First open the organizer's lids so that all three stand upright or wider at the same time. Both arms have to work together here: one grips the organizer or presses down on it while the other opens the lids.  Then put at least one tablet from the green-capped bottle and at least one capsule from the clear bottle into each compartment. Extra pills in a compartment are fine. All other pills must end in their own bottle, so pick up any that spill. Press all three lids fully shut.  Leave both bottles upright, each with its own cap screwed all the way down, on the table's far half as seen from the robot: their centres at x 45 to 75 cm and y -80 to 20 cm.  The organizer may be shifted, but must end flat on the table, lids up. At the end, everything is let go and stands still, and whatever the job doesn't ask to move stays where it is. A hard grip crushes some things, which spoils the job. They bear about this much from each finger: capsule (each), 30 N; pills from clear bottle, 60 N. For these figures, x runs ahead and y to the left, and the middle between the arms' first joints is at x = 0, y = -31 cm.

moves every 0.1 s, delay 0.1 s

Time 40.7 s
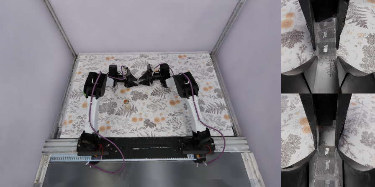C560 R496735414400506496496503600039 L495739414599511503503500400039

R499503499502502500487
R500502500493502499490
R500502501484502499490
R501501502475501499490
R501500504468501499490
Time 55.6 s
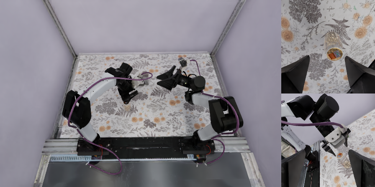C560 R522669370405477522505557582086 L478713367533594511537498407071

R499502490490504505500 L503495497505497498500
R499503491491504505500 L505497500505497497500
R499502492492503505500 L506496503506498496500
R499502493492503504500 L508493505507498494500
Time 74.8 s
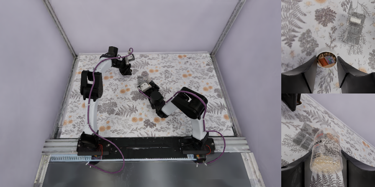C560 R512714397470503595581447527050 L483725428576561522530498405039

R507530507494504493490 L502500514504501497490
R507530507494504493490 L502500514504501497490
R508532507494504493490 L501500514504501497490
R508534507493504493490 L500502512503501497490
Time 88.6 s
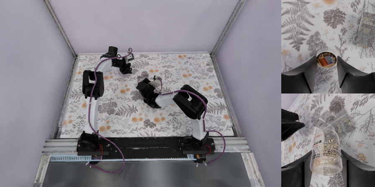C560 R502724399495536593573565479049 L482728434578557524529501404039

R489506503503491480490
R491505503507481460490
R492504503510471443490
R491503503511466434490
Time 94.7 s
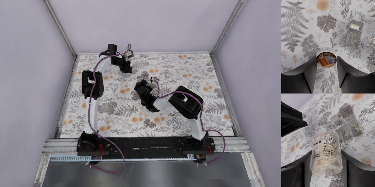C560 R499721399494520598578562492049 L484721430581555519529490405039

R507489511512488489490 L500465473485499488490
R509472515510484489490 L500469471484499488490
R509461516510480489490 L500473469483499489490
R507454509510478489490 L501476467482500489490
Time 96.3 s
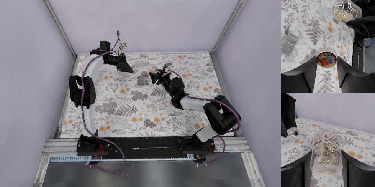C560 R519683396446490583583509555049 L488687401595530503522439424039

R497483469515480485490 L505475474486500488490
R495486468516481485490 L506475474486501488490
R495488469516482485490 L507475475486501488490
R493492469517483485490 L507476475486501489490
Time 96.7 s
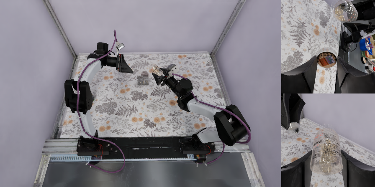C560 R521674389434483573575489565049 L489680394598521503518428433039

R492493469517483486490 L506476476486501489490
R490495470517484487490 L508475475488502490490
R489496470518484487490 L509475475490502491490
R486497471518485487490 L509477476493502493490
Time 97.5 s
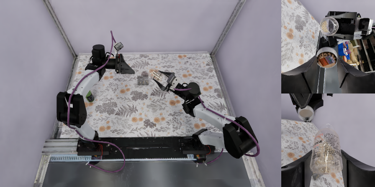C560 R520666376417478552555452568049 L493664380600508501507418444039

R484501480514489494490 L505503492497500500490
R485501481513490495490 L505504492
R485502484512491495490 L505506494
R485504485510491496490 L505506497
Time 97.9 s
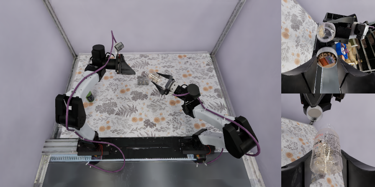C560 R517666372413476543548441565049 L494661376600507499506417445039

R486505487509492496490 L505508499
R486508488508492496490 L506509499
R485511489507492495490 L507510499
R486512490505493496490 L507510500
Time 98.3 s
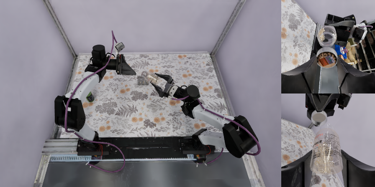C560 R515664369411474538545434560049 L495660374600507499505417445039

R489512492503494497490 L505511502
R491511494501495498490 L503511504
R492511495500495498490 L502512504
R492511496499495498490 L502511504
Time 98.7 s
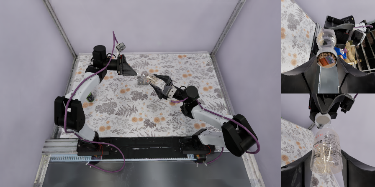C560 R514664368410474535543430558049 L496660374600507499505417445039

R492511496498495498490 L502511504
R493510496498496498490 L502510503
R496506496499497499490 L502507503
R498502498 L501504502
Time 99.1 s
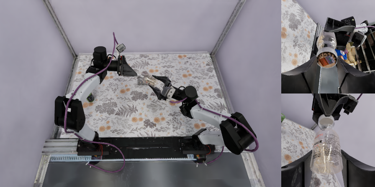C560 R512667367409476532540430560049 L496662374600508500506416446039

L501502502
L500502502
L500502501
L500502501
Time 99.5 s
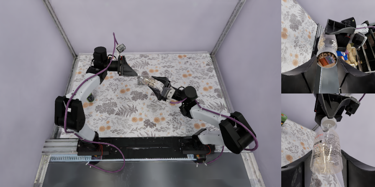C560 R512667367408476531539430560049 L496662374600508501507417445039

L500502501
L500502501
L500502501
L500502501
L500502501
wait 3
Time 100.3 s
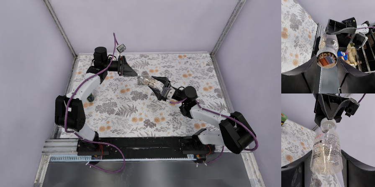C560 R512667367408476531539430560049 L496663375600508501507416446039

hold
R496498502
R493496503
R493496504
R491493504
R491490505
R491488506
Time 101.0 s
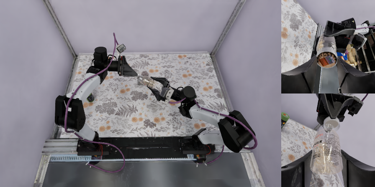C560 R510669367408477530537431562049 L496663375600508501507416446039

R491487507
R492487508
R491487508
R492487506
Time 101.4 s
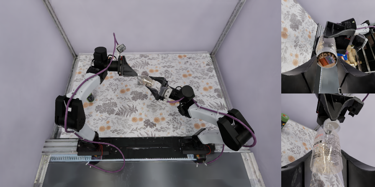C560 R509669368408477531538431562049 L496663375600508501507416446039

R492487503
R493488501 L501499498
R493489500 L502499498
R493490500 L502500498
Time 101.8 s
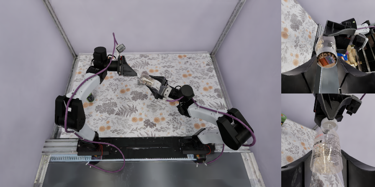C560 R508668369409477533540432562049 L496663375600508501507416446039

R493490500 L501500498
R493492500 L501499498
R496497499
L499500503
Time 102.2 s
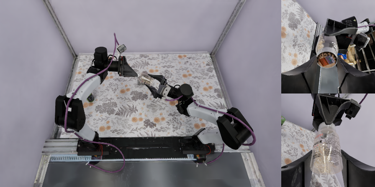C560 R507666369408476532540431561049 L497663374600508499506416446039

L499500503
L499500503
L499500502
L499500502
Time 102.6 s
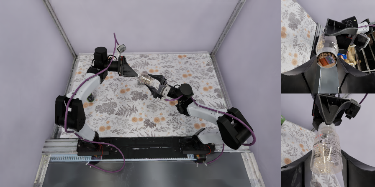C560 R507666369408476532539431560049 L496663374600508499506416446039

R497498501
R493497502
R492496503
R492496502
R495496500482494508490 L503500498
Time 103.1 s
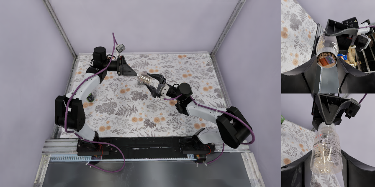C560 R506666370408477533539431560049 L495663375600508501507416446039

R496496499463489514490 L504500497
R496496499447484521490 L504500496
R497497498438481524490 L504500496
R498497497433479526490 L505500496
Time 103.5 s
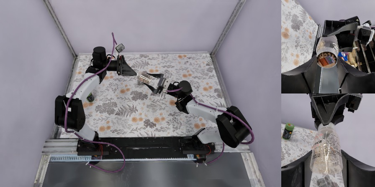C560 R505666371409477533540456580049 L495663376600508502508416446039

R498496496430478527490 L504499495
R498496495429478528490 L504499495
R497496494428478528490 L504499495501503499490
R497496494427478528490 L504499495501503499490
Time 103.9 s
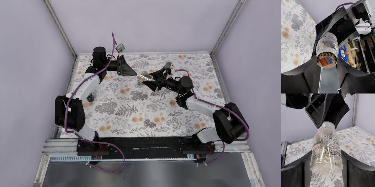C560 R505666371408477532527520594050 L495663376600508503509415448039

R498495494427478528490 L504498495502503499490
R498495495445483521490 L503499496502503499490
R498495495464489514490 L503499496502502499490
R502496494482494508490 L502499497502502499490
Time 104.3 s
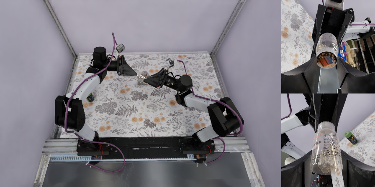C560 R505666370408476532504573569049 L495663375600508502508415448039

R505498494490496504490 L502499497503502499490
R507499494494497503490 L502500497505502499490
R509500493496498502490 L502500498505502499490
R510501492498499502490 L501500498505502499490
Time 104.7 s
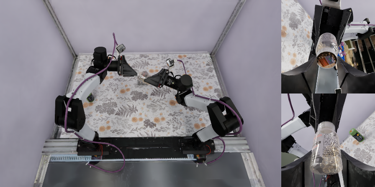C560 R505666369408476531501577564049 L496663375600508502508414450039

R512502492499500502490 L500500499504502499490
R512503491499501501490 L499500499504502500490
R511503492 L497501500503501500490
R509503493 L496501501
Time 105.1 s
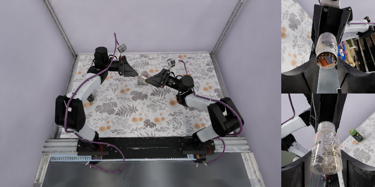C560 R506666368408475530501575566049 L497662374600508501507415447039

R508502495496500502490 L495500502
R508502495496500502490 L495500503
R508502495495500502490 L495500503
R507501495495500502490 L496500503
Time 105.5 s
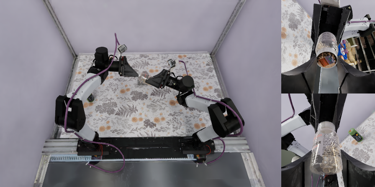C560 R507666368408475530501574567049 L498663373600508499506416446039

R505501497496500502490 L496499503
R504500499497500501490 L495498505
R503500500 L495498506
R503500501 L495498507501497499490
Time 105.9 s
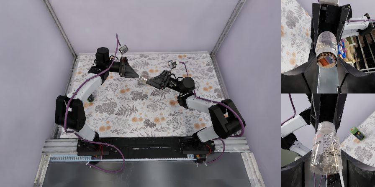C560 R507666366408475530500576564049 L498663372600508497505415447039

R503500501 L495498507501497499490
R503500501 L495498507501497499490
R503500501 L495498507501497500490
R503500501 L495498507501497500490
R503500502 L495498508501497500490
R503500502 L495498508501497500490
R503500502 L495498508501497500490
R503500502500501500528 L495498508501497500490
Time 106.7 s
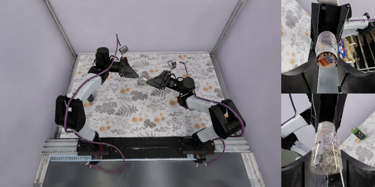C560 R507666366408475530500577564049 L498663372600508496505415447039

R503500502500501500528 L495498508501497500490
R503500502501501500526 L496498508501496500490
R499501501503501499500 L501497504498497500490
R497504501503500499500 L505497500497499500490
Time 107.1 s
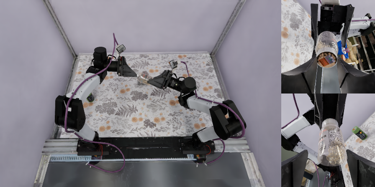C560 R509665366408474530499579562076 L495663374600508499506418443039

R497504501503501498500 L505498499496499500490
R498504502503501498500 L504499500496499500490
R508508499 L503500501496499501490
R517510496 L503501500497499501490
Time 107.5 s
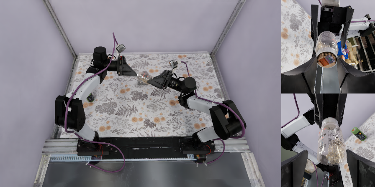C560 R509665366408474530499577564076 L496662375600507500506417444039

R529513490 L502501500
R538508486
R535501482502498501500 L486505506497496506490
R528498482502497502500 L472508511497493512490
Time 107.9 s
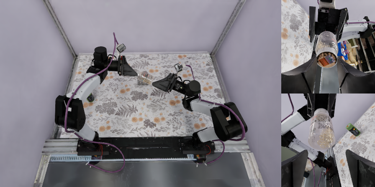C560 R518671365409477534503578562076 L496662375600508500507416445039

R516497485501496502500 L471508511498493513490
R508498489500496501500 L463517512498491516490
R503496493500497501500 L460528509495491519490
R501496495 L466528505495493517490
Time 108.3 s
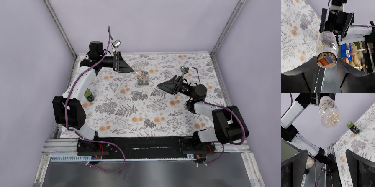C560 R523671362408475532502577564076 L489661380598519509521418446039

R501497497 L462528505496493518490
R501497498 L460527503496493519490
R501498498 L466520503497494516490
R501498498 L463521505498493517490
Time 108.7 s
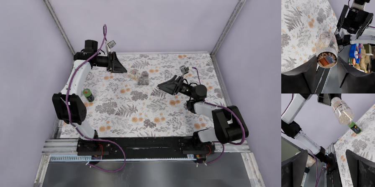C560 R523671361408475530501576565076 L478667384592536517540422452039

L461522505497493518490
L467518505498494515490
L463519508498493517490
L461521508498493518490
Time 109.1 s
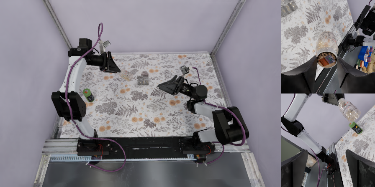C560 R524670361408475530500577564076 L468672387583551524556429458039

L467517506498494515490
L463518508498493516490
L460520508498492518490
L466516508498494515490
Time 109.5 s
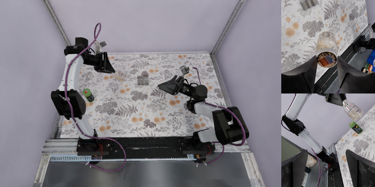C560 R524670361408475530500577564076 L459676390571564529570438465039

L462518509498493517490
L460519510498493518490
L465517507498494516490
L462518509498493517490
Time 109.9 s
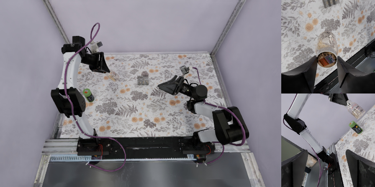C560 R524670361408475530500577564076 L449681394557575533582450472039

L459519510498492518490
L464516508499493516490
L460518510499492517490
L458519511499492519490
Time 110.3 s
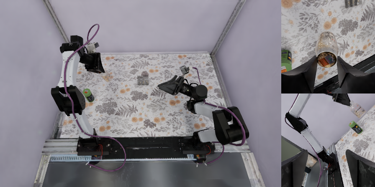C560 R524670361408475530500577564076 L439686397542584536591463481039

L464516511499493516490
L460518515500492518490
L457518517501491519490
L462514516502492517490
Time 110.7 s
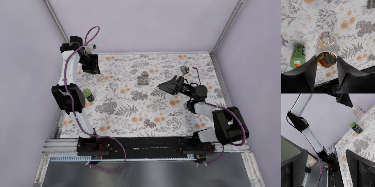C560 R524670361408475530500577564076 L430691399525590535597478488039

L459515517502491518490
L456517518501491519490
L461515516501492516490
L458517517501494511490
